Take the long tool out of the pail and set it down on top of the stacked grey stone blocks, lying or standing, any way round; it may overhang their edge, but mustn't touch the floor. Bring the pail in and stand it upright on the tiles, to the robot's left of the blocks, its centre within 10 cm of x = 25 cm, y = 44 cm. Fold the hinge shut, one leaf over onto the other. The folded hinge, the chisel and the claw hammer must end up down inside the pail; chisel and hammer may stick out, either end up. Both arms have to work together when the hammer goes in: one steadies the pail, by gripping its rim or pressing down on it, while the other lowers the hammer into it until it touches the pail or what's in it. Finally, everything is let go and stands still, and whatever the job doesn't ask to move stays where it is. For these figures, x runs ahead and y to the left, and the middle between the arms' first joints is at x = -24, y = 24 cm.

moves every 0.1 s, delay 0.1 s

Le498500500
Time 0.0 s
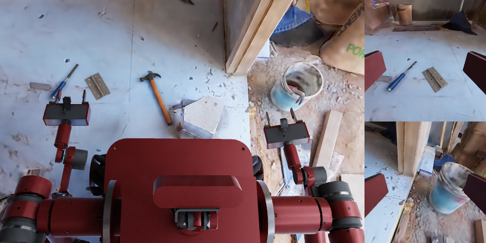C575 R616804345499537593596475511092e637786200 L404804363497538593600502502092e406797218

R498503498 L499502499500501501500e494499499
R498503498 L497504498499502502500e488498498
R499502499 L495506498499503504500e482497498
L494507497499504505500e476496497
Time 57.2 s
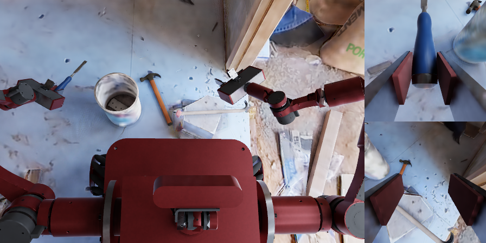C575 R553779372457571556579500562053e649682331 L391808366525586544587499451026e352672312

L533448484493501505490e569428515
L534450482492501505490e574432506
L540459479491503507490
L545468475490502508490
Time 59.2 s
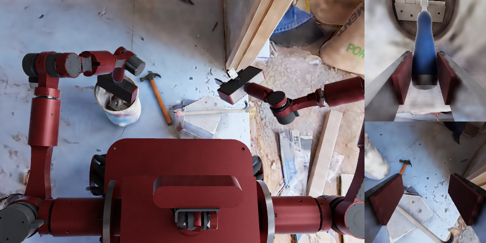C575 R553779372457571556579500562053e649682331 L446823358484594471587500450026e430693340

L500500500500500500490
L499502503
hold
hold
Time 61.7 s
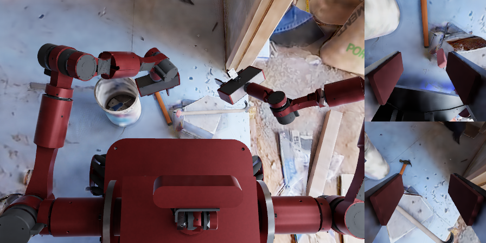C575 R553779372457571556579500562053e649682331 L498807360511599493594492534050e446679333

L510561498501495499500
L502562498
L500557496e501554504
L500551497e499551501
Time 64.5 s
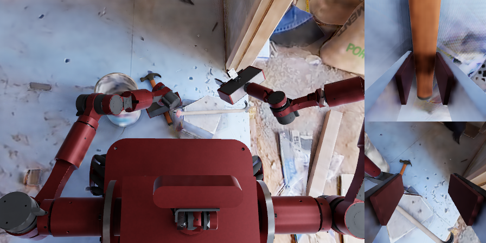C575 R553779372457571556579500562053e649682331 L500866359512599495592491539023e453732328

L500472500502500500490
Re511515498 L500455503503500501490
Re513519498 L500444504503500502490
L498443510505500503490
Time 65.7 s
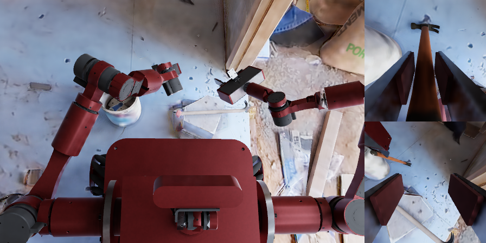C575 R553779372456571556579500562053e654690331 L488814387489596527592500538023e463683326

Re509518497 L480467541504508502490
L483454526500515501490
L487443512498522500490
L489438506497525499490
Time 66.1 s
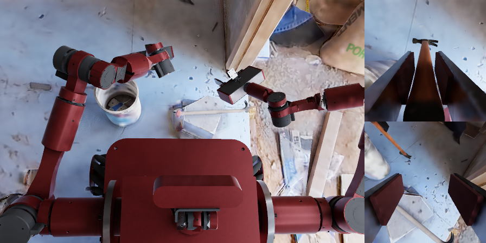C575 R553779372456571556579500562053e656694330 L480795398493595530599502514023e449674330

Re507514497 L489437505496525500490
Re507514497 L490438503496524500490
L490438503496525500490
L487442501496526500490
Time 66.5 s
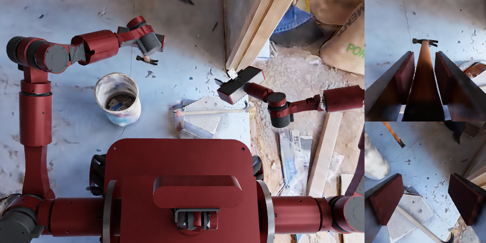C575 R553779372456571556579500562053e656696330 L476768400504597525596503472023e427661331

L485447498496527500490
R485502501 L482458494496529501490
R470504502e475514513 L479468491497530502490
R452506503498500499500e455513520 L476479487498530502490
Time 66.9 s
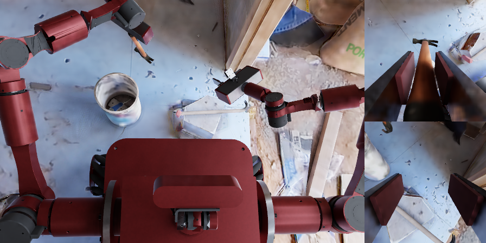C575 R547780373457571556579500562053e649698333 L468749397511598515573502432023e409658330

R441508504496500498500 L474487484498530502490
R436509503497499498500 L472494482498530503490
R436511503498499498500 L471498481499531503490e464511498
R435513503498499498500 L471499480499531503490e465512497
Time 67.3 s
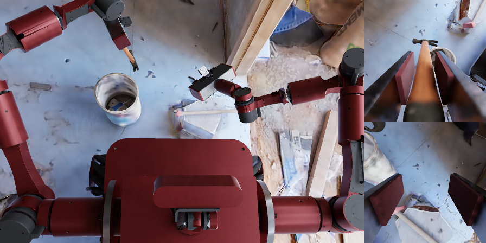C575 R521784376459574553579500562053e625703339 L457746389512599507531503405023e394660329

R436515503 L471500480499530503490
R437518502498500500500 L471500480499530503490
R438521502 L470500480499531503490
R439522502 L472500482499530502490
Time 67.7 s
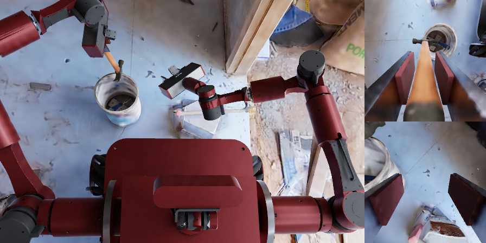C575 R495791378460576552579500561053e598710339 L444746381509600500482502402023e382664327

R440524501e439521484 L474500483499528502490
R444523500e442519480 L479500486500520502490
R449521500 L486500491500513502490
R464516499 L494500496500506501490
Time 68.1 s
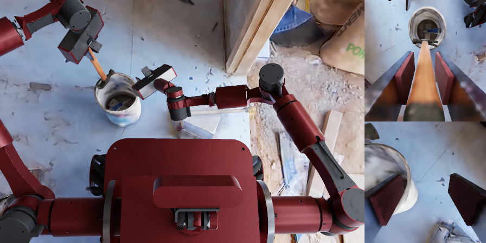C575 R470800381460575552579500561053e576718333 L435746375506600497450500413023e374666325

R476511497
R488506498
R498503499
hold
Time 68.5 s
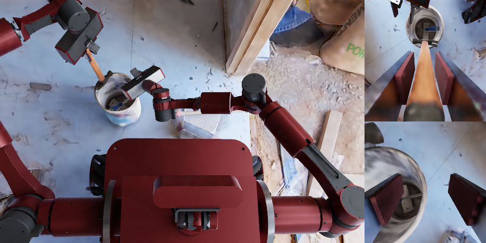C575 R464803380460576552579501561053e567722328 L434746374505600497450500414023e374666324

hold
hold
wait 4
R499513502 L500501501498497498490
R497526504 L501503502496493496490
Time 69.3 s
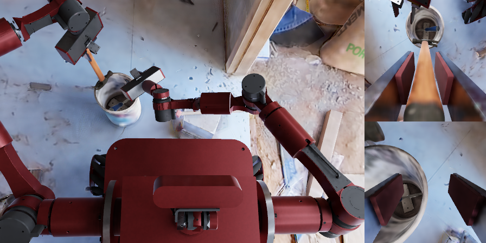C575 R464805381460576551579501561053e566724327 L435746374506600496451500413023e373667325

R496531504 L502504501495493495490
R496532503 L502504501496494495490
R497526501 L500502501498496498490
R497520501
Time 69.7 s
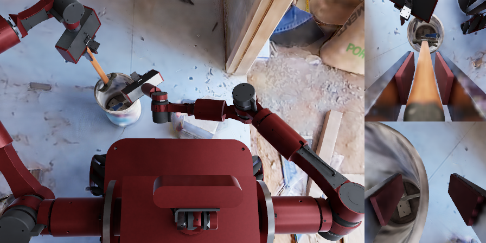C575 R463818382460576551579501561053e562732322 L435747375513599492459497409023e373669325

R498511500500500499460
R499503499500500499460
R500500499500500500472
R500500500500500500483
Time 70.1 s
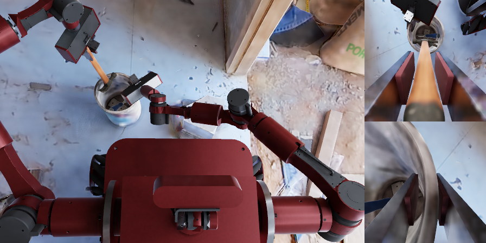C575 R462821381460576551579501562010e559735320 L435747375513599491459497409023e372669325

R500500501500500500491
R500500500500499500491
R501500500500499500491
hold
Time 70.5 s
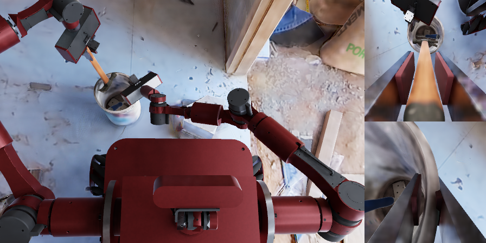C575 R462821381459576550579501562010e560734320 L435747375513599491459497409023e372669325

hold
L500514500
L500527500
L500538499
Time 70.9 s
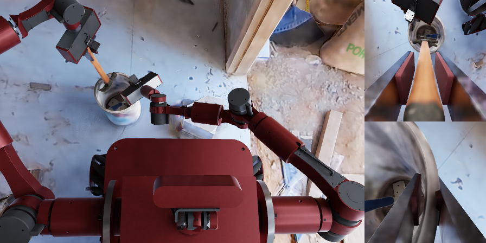C575 R462821381459576550579501562010e560734320 L435752375513599492460498409023e372672326

L500546499
L500548499
L500548499
L500549500
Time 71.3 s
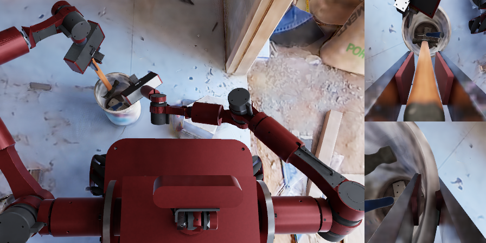C575 R462821381459576550578501562010e560734320 L435773375513599492460497409023e372681329

L500549499
L500547499
L500546499
L500538498
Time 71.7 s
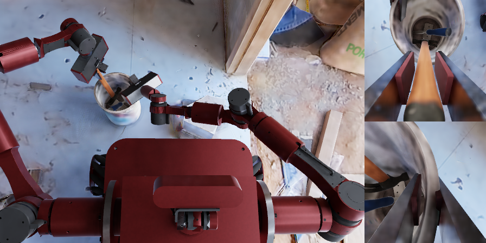C575 R462821381459576550578501562010e560734320 L435793375513599491460497408023e373691331

L500530499
L500522500
L500518499e500515501
L501510499e499511500
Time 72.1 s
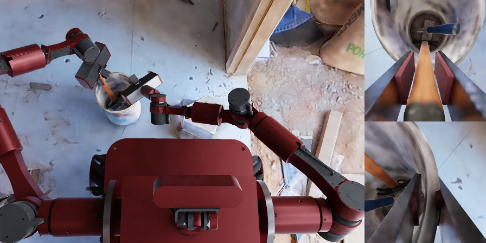C575 R462821381459576550578501562010e560734320 L435803375513599491460497408023e374698332

L501503500
hold
hold
hold
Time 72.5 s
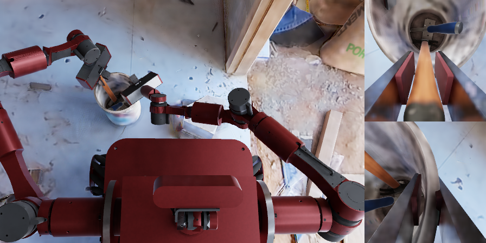C575 R462821381459576550578501562010e560734320 L435804375513599491460497408023e374700332

hold
L500501499
L500503499
L500504500
L500503500
L500503500
L500504500
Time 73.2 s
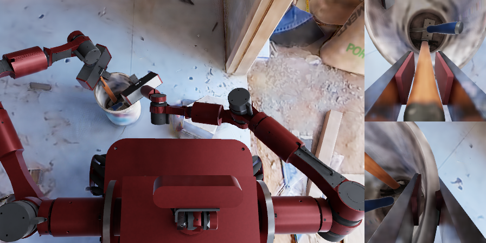C575 R462821381459576550578501562010e560734320 L435806375513599491460497408023e374701332

L500504500
L500503500
L500500500
hold
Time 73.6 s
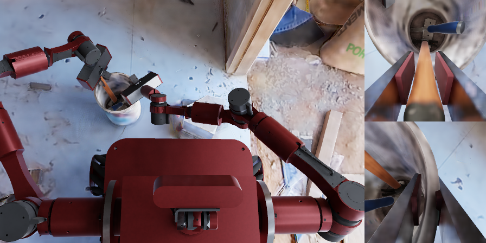C575 R462821381459576550578501562010e560734320 L435806375513599491460497408023e374702332

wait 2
L497501502499500498490
L493502504498500497490
L493502504498500497490
L494501503498500497490
L496500501499499498538
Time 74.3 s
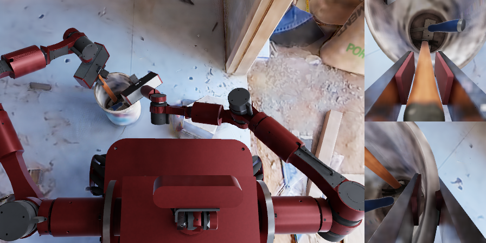C575 R462821381459576550578501562010e560734320 L433806377518598488459497409023e373703332

L499500500500500499538
L500500500500500500523
hold
hold
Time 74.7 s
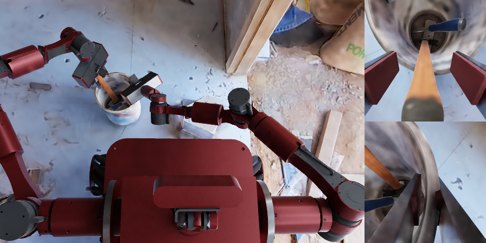C575 R462821381459576550578501562010e560734320 L433807377519598489459497409061e371702331

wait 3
R500500500500501500536 L498486501
R500500500500501500536 L497471502
R499500500500500500517 L496459503
L494453502
R503487497 L486453501
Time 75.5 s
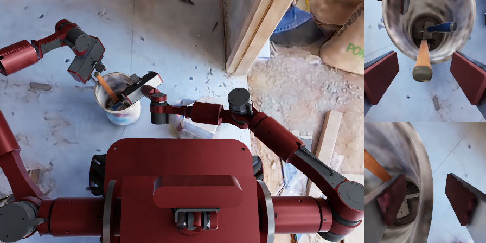C575 R463821382460576551578500562046e561733322 L430791378518598489460497409061e368696329

R505474494 L478455500
R509462493 L481467499
R514455493 L486478499
R525461497 L493490499
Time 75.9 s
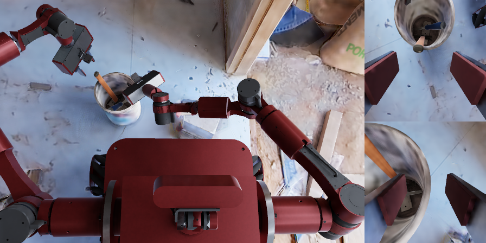C575 R466806378460576551578500562046e569724328 L423776377518598489460497408060e364688326

R534469500 L498497500
R529479502
R520487502
R510495504
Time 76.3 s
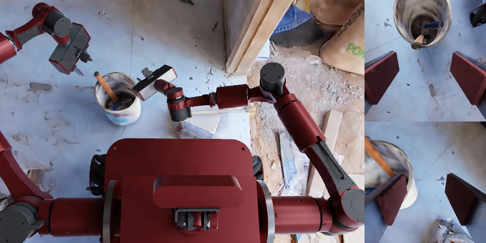C575 R478796378460576551578499562046e579715335 L422776377518598489460497408060e363688325

R501498501
hold
hold
hold
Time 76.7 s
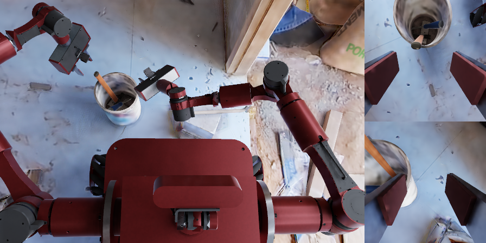C575 R478796378460576551578499562046e581714336 L422776377518598489460497408060e363688325

hold
hold
hold
hold
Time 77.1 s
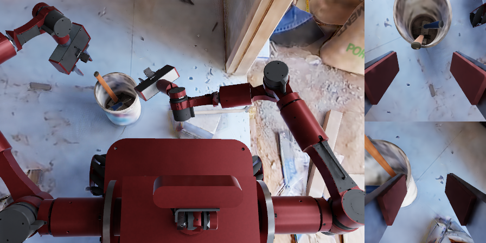C575 R478796378460576551578499562046e581714336 L422776377518598489460497408060e363688325

hold
hold
hold
hold
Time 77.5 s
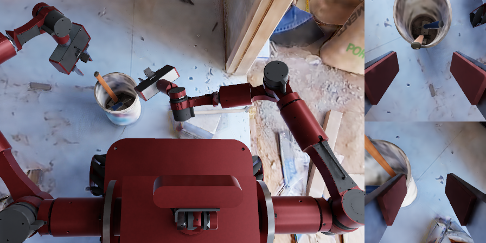C575 R478796378460576551578499562046e581714336 L422776377518598489460497408060e363688325

hold
hold
hold
hold
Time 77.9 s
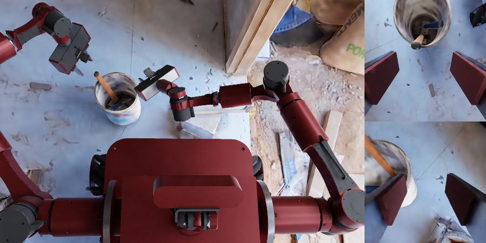C575 R478796378460576551578499562046e581714336 L422776377518598489460497408060e363688325

done
